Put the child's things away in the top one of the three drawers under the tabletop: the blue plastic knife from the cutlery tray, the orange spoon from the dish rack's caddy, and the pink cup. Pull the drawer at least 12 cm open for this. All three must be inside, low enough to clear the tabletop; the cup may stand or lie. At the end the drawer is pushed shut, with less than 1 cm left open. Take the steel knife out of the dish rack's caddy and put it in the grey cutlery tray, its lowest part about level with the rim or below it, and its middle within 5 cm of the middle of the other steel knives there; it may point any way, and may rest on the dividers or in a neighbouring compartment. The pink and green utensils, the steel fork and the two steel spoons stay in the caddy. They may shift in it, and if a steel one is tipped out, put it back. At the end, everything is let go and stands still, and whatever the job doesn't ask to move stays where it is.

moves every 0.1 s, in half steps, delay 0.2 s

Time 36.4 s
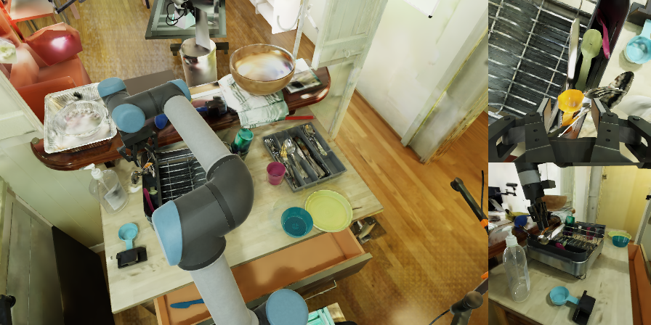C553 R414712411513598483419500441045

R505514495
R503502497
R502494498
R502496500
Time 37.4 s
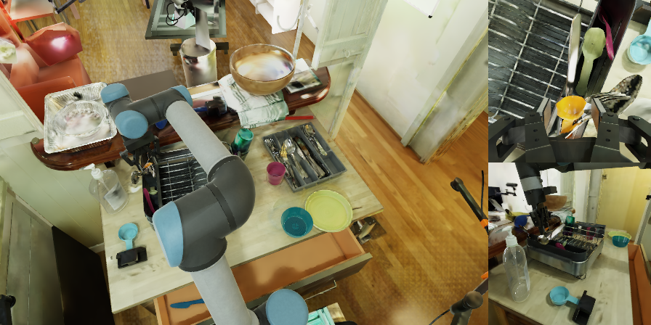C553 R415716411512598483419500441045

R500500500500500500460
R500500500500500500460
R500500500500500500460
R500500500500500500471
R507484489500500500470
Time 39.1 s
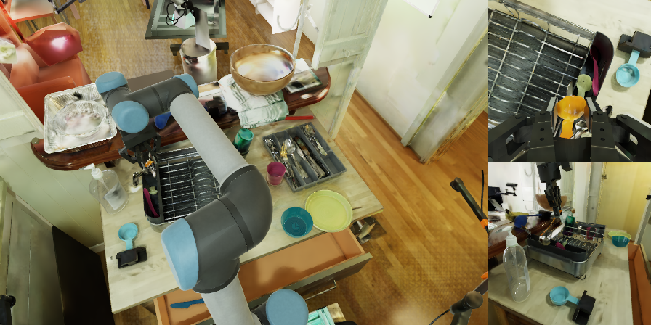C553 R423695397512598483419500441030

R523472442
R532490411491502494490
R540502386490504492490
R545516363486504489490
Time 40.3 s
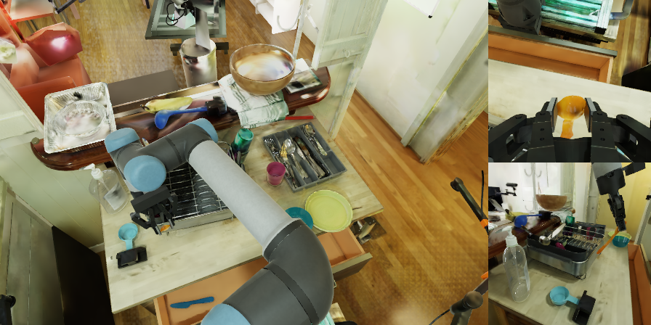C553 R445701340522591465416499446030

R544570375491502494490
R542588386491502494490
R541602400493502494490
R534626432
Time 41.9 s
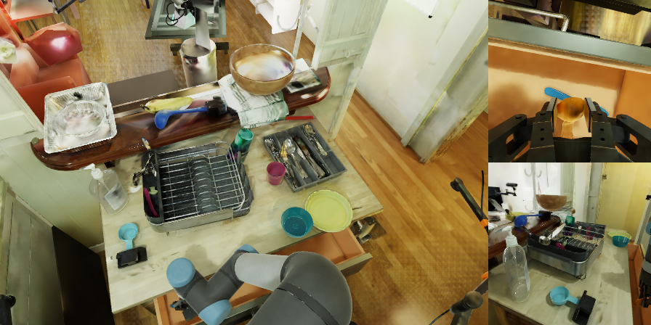C553 R461779309502600496415500448030

R498586510516500510490
R498574508513500507490
R499564506509500506490
R500548502
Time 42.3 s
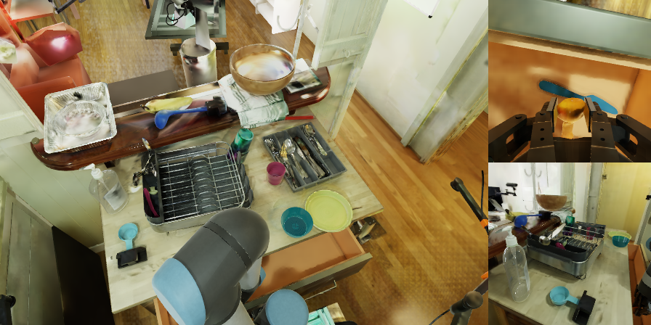C553 R460794312495599508415500448029

R502542498
R502524498
R500512500
hold
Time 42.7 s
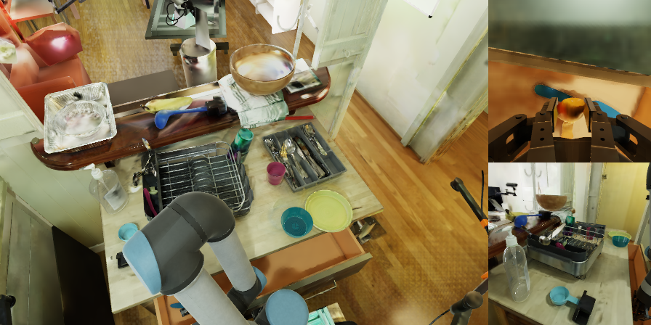C553 R460802312492599511415499448029

hold
R498476498500500498514
R499452494498500498511
R500422492498500498511
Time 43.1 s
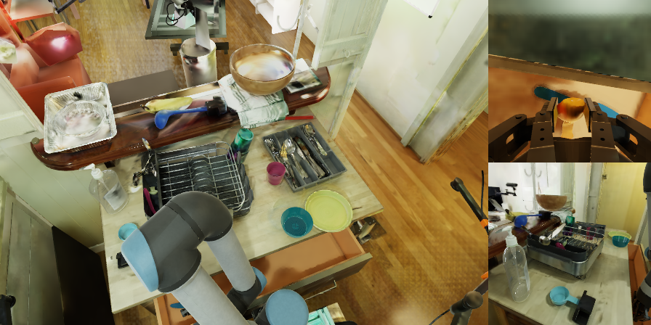C553 R460803312493599511415500448029

R502416492496500499500
R502408492496500499500
R502406492495500497500
R497394493495498497500
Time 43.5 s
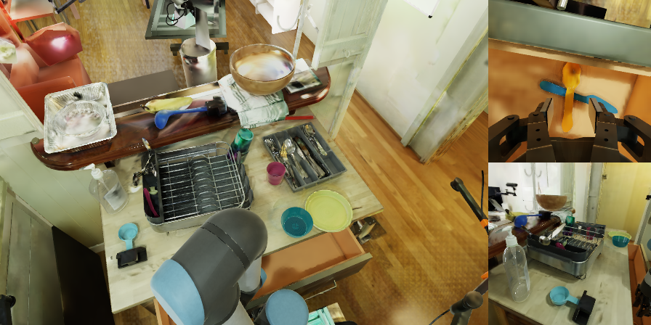C553 R461790311495599509415500448040

R493384494495498497500
R490366500493496496500
R487356503493496496500
R483350523491496496500
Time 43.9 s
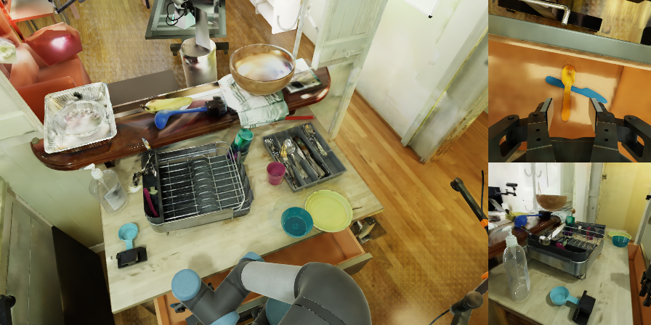C553 R461771309497600505415500447040

R479356540491498496500
R477366569491498494500
R475376585491500494500
R475388601493500496500
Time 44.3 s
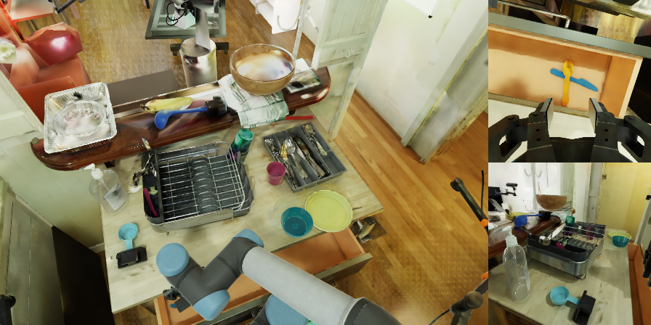C553 R458745314501600499416500446040

R474396607491500496500
R475400611493500496500
R473400613491502494500
R472402615491502494500
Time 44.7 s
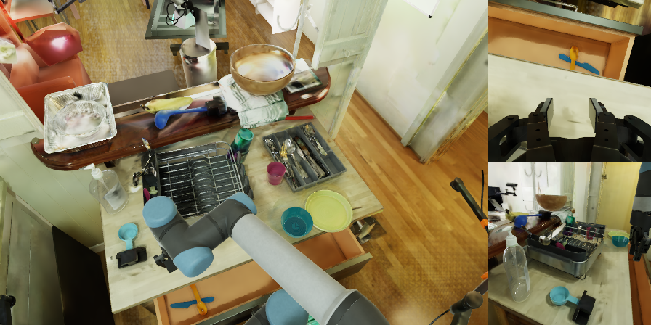C553 R454724331503600494416500445040

R470404614491502494500
R468412618491500494500
R462420623493502494500
R457438619493502496500
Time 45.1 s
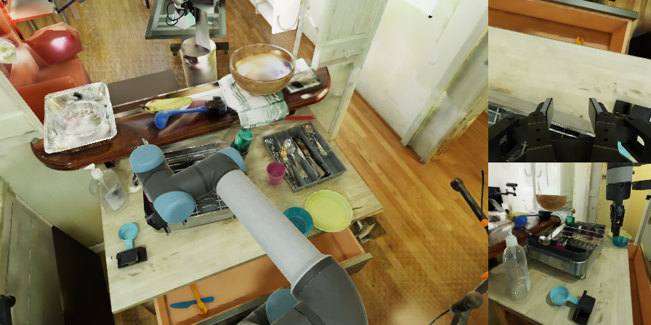C553 R449707352507599489416500446040

R454450613493502496500
R450470606493500496500
R446480605493502494500
R440496603495502497500
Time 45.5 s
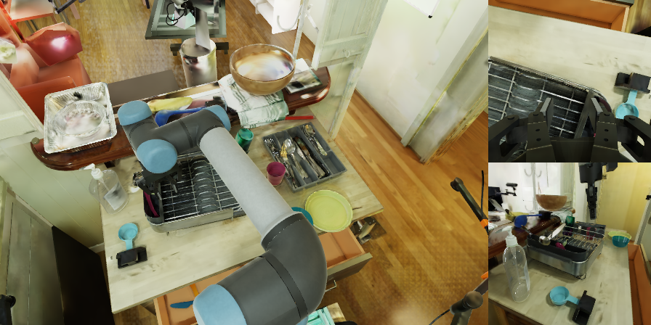C553 R441695372509598484415500447040

R438502603495502497500
R439508601495502497500
R439508597495502495500
R452508575495502497500
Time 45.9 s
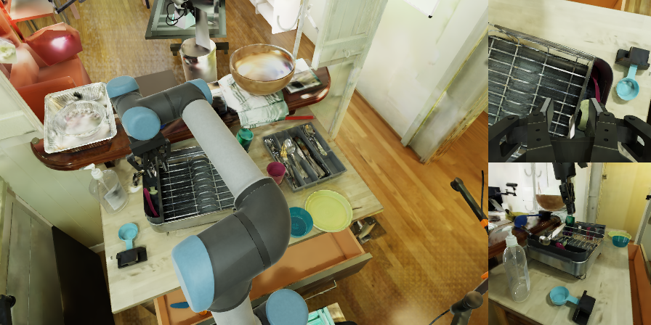C553 R432693389511598481415500448040

R465508556
R484506527
R491504512
R498504502
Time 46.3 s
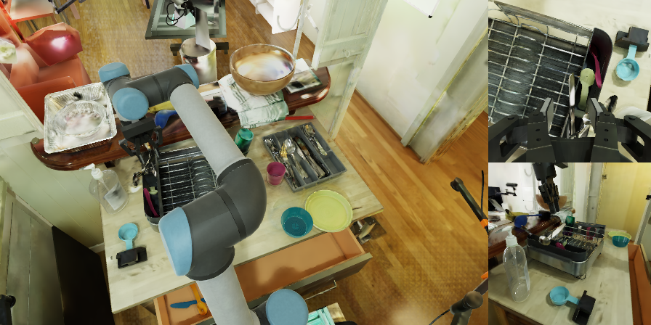C553 R423694403513597478414500449040

R498504502
R498504502
hold
hold
hold
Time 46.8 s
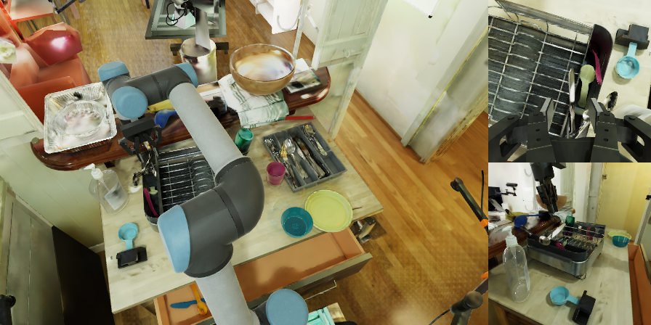C553 R422695404513597478414500449040

hold
R501518494
R505536489
R508556483
R509560479
R508556481
R508546483
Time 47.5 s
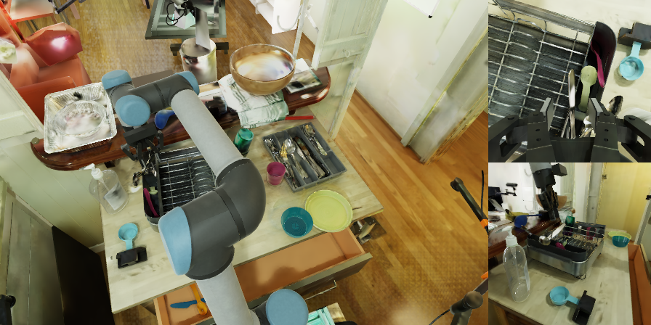C553 R423702403513597477414500449040

R507536487
R507532487
R507530489
R505528489
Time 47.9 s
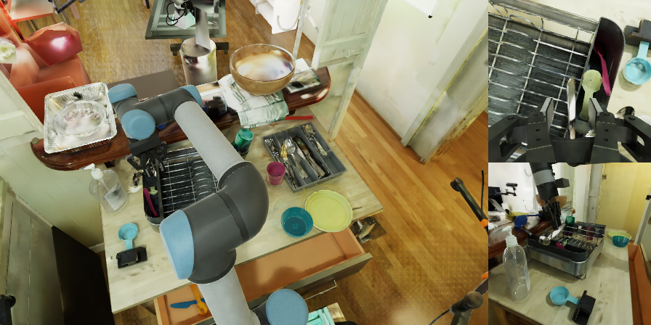C553 R424710401513597477414500449040

R504516493
R503504495
R503496497
R503496497
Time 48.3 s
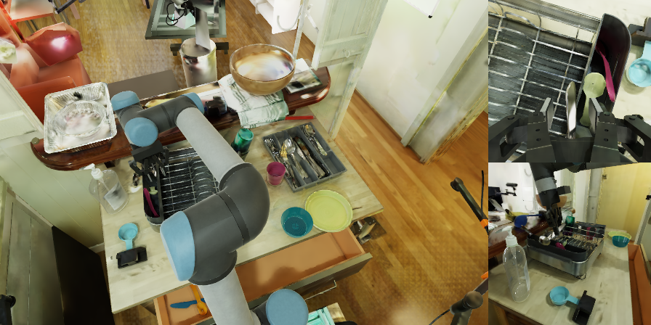C553 R425716399513597477414500449040

R500496498
R500496498
R500496498
hold
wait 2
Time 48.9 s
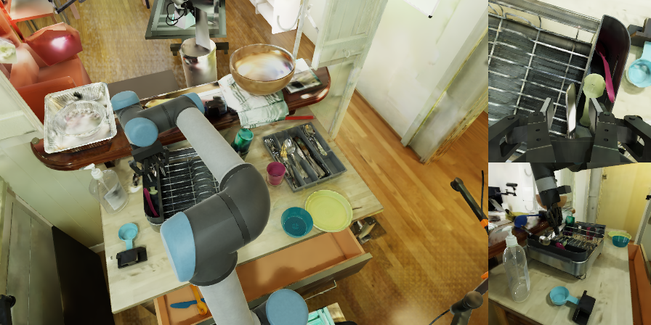C553 R425715399513597478414500449040

hold
R500500500500502498460
R500500500500502498460
R500500500500502500462
R500502500500500500478
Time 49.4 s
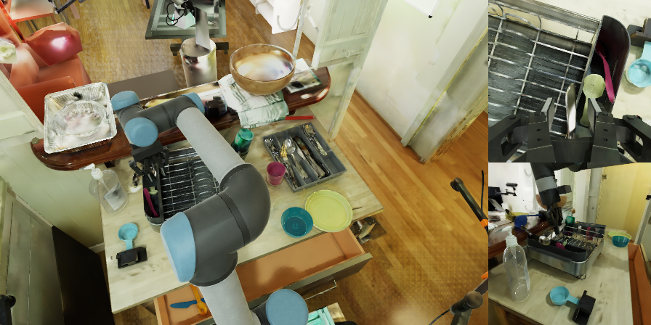C553 R425715399513597478414500449038

R500502500500500500492
hold
R509486488
R516472475
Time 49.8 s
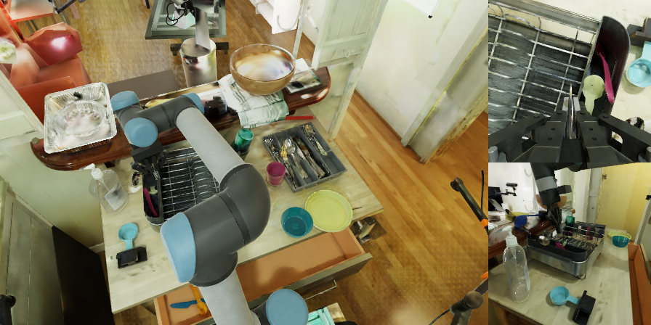C553 R425715399513597478414500449003

R525456461
R526452457
R529448453
R529448453
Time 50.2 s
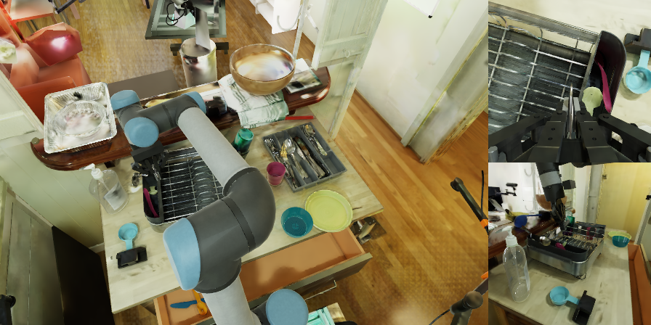C553 R428710394513597478414500449003

R527446453
R527448453
R527448451
R527448451
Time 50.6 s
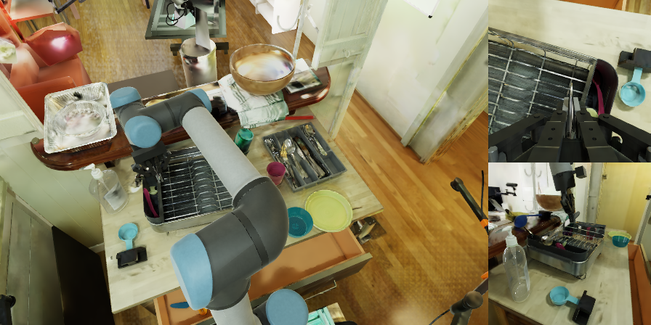C553 R433701386513597478414500449003

R531448454
R534450456502500502497
R558464478507500506497
R580476499514498509497
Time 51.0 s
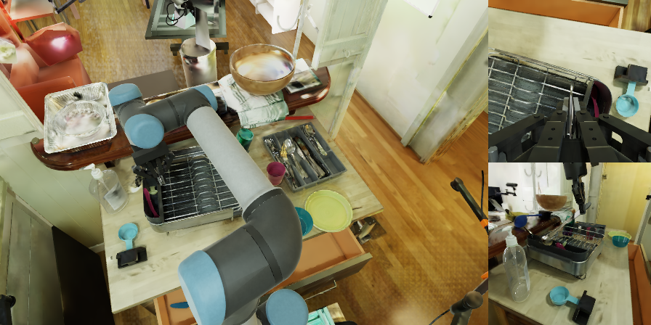C553 R438692378513597478414500449003

R610494531522498511497
R624502548526498514497
R634508559527500516497
R634508559527500516497
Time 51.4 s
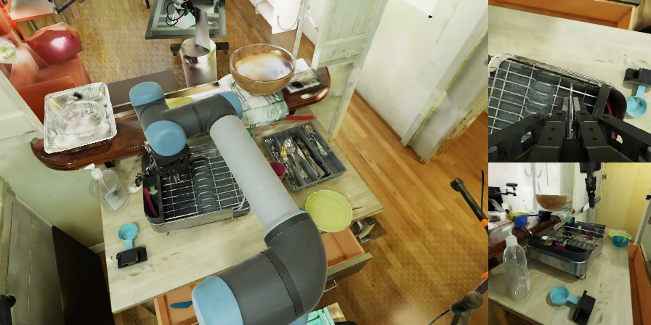C553 R453688379508599487414500449003

R635510557527500516497
R634514559525500516497
R634518561523500515497
R632522560522502513497
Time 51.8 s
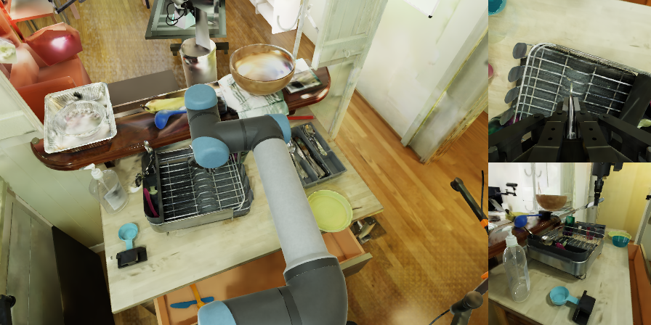C553 R477690390497600504414500448003

R630528560520502511497
R630532560518504510497
R628538561515504507497
R628542561513506507497
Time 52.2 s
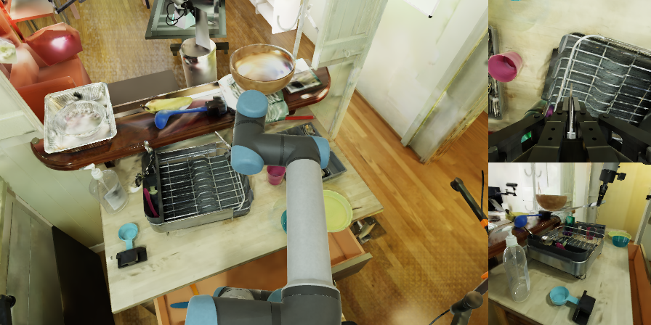C553 R501694401490598518414500449003

R626548561511506505497
R625552563509506506497
R621556562507506504497
R621558562505506503497
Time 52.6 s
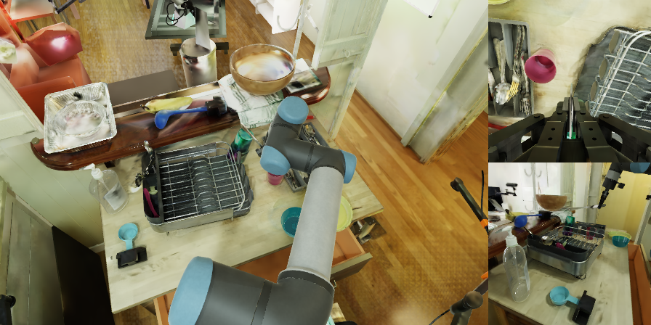C553 R524701412486596526412500452003

R621560562505506503497
R621560562505506503497
R621558564505508503497
R623556564505508503497
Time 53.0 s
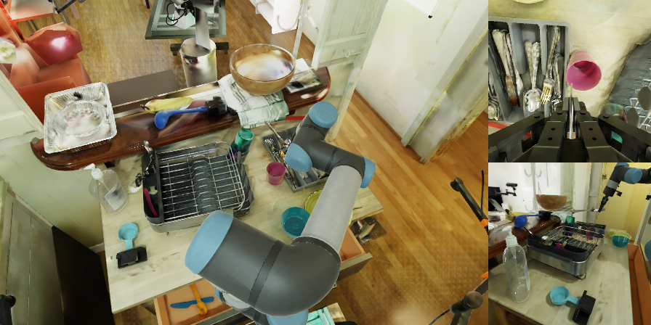C553 R546712423485594530410500456003

R619562563505508503497
R614568560505506503497
R586578546506504501497
R566586535
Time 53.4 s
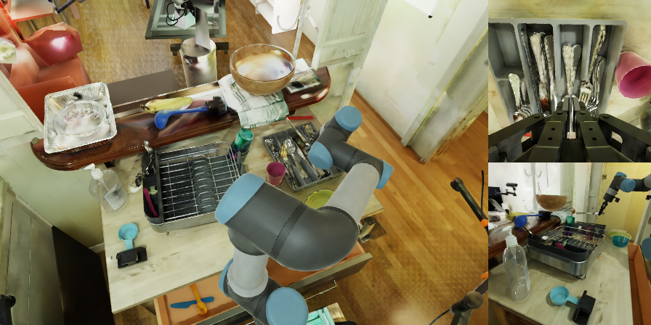C553 R568723434485593534408500460003

R533596518
R519602508
R504588501
R502572500
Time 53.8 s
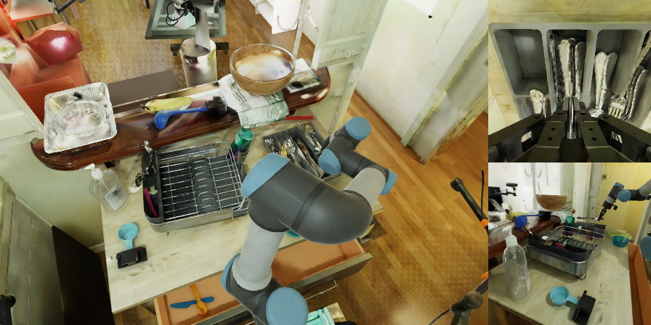C553 R578738440485592536408500461003

R500550500
R500538500
R500530500
R498530500
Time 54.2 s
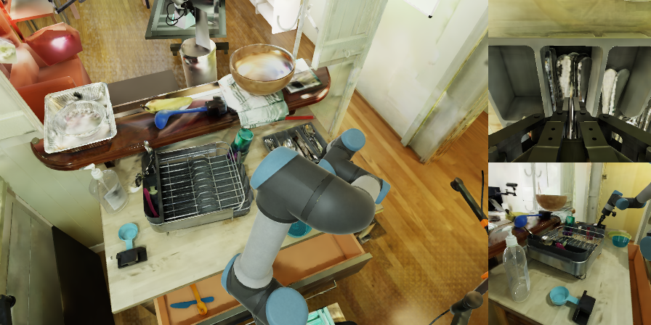C553 R579750440485592536408501461003

R498522498
R498512498
R498506500
R498504500
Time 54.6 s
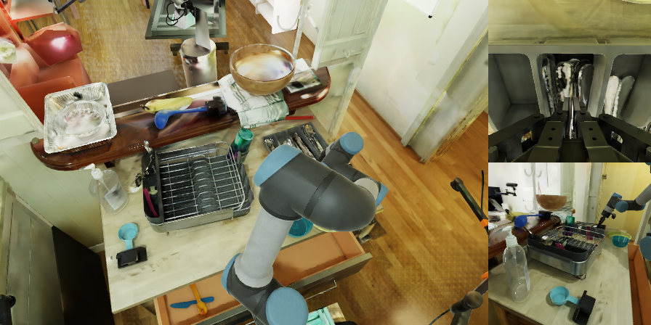C553 R579754440485592536408501461003

R500504500
hold
hold
hold
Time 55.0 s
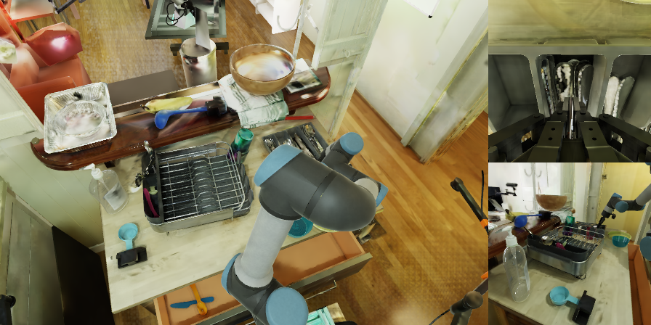C553 R579754440485592536408500461003

hold
R504482491498502502514
R506462483494502501513
R508432473490502500513
R508416471488500497500
R490406471484500497500
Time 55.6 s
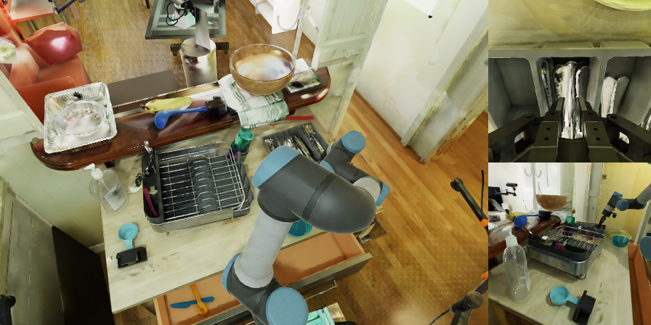C553 R579751438484593534408498462015

R469406473480498496500
R429416478472498496500
R405424483468498495500
R391450492470500495500
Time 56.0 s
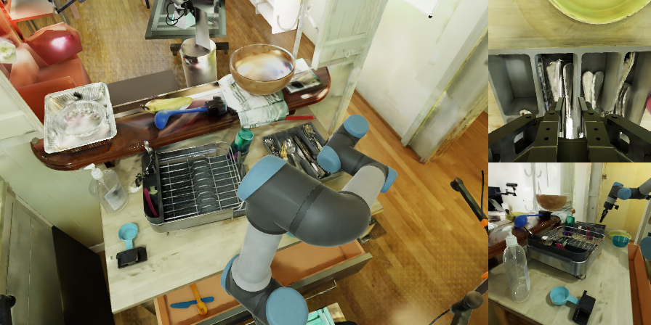C553 R576736432485596522408495462016

R395468495474500496500
R400492500480500498500
R403502501482500498500
R426508502486500497500
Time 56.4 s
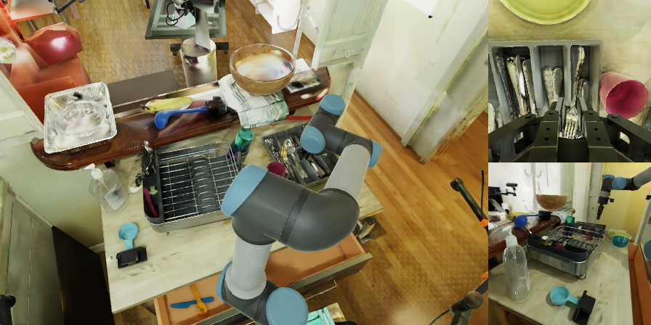C553 R557729430487599504408490463016

R444506502490500498500
R475502503
R489500504
R502496502
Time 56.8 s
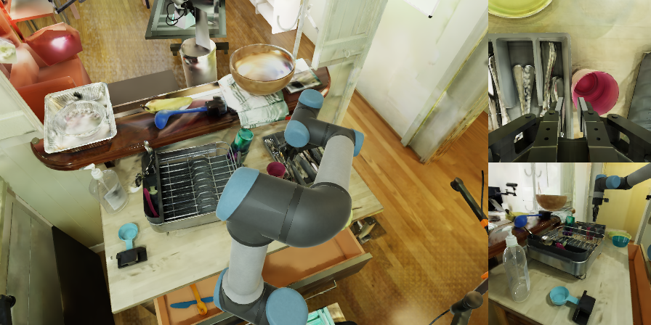C553 R544730430488599496408487464016

R502496502
R500496502
R500496502
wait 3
R498520502500500500514
R495542503500500500514
R493558503500500500512
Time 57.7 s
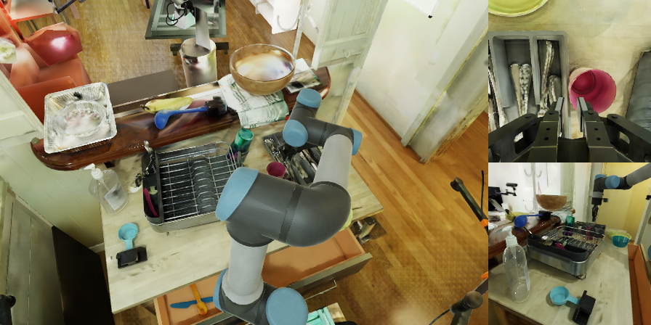C553 R543730431488599496408488464017

R492558500
R492556498
R493556496
R493552494
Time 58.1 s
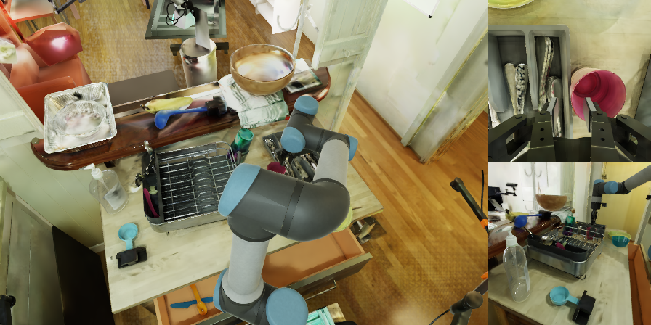C553 R543739431489599496407488464030

R491550494
R493532494
R495518497
R498506498
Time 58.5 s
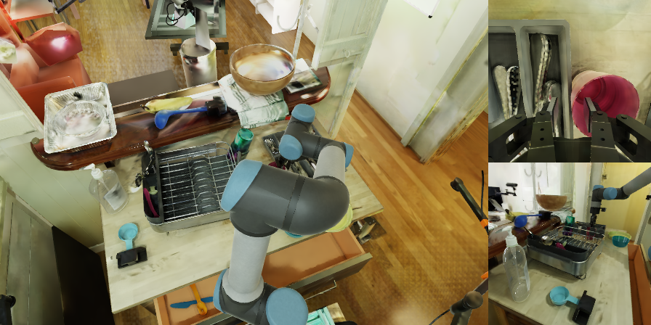C553 R542747431489599496407488464030

R498506498
R498504498
R498504498
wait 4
R498500498500500500470
R500500500500500500470
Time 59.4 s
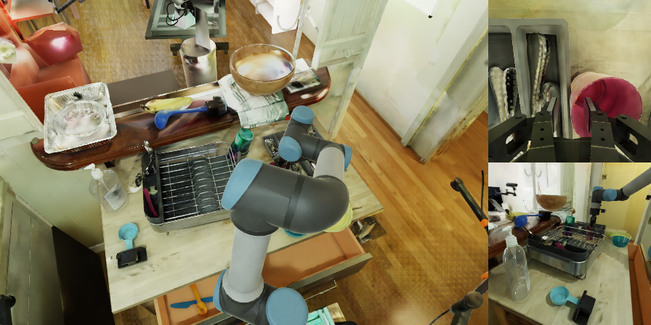C553 R541748431488599496408488464030

R500500500500500500473
R500498500500500500488
R500474498
R501450496
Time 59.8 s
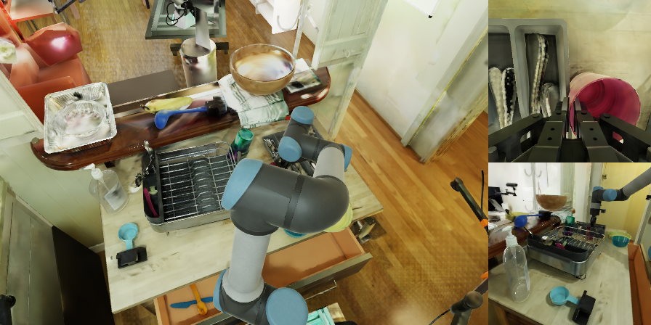C553 R541749431488599496408487464005

R502406492
R502382490
R501362486
R499362485
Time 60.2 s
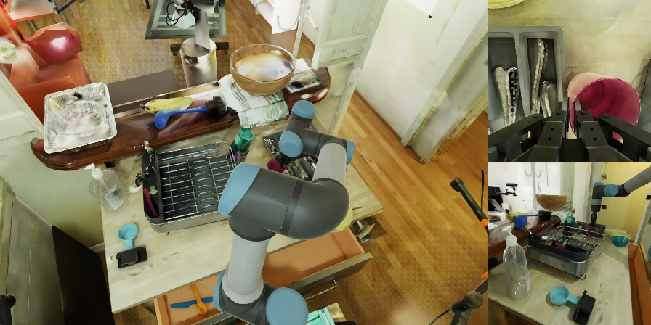C553 R541739429488599495408487464005

R475374464
R453390442
R421434415
R405470403
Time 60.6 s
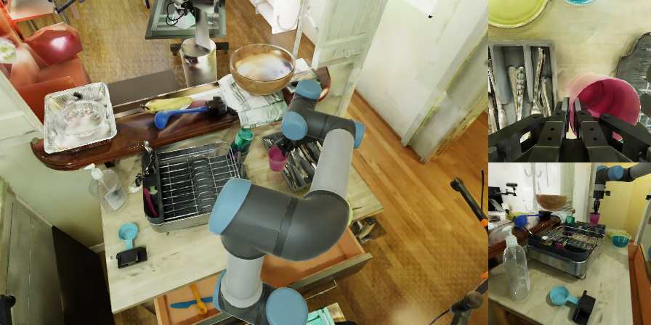C553 R538716425488599495408487464005

R391498394
R391500394
R391502394
R391504394
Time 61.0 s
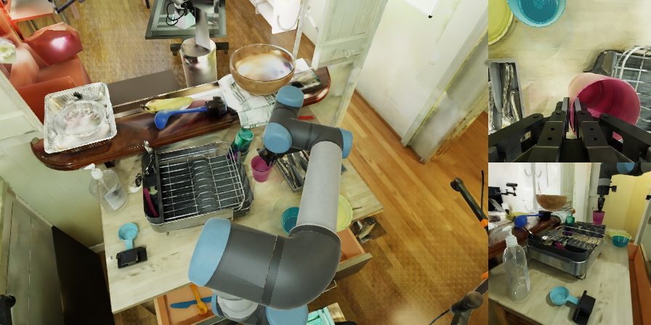C553 R521711407488599495408487464005

R391506394
R390506396
R390504396
R391504394
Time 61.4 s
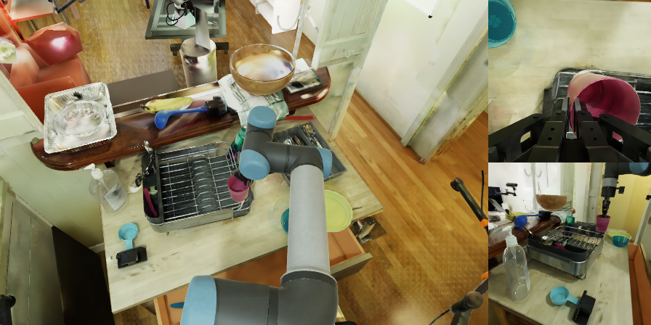C553 R502712388488599495408487464004

R391506392
R391508392
R395510391
R398514389
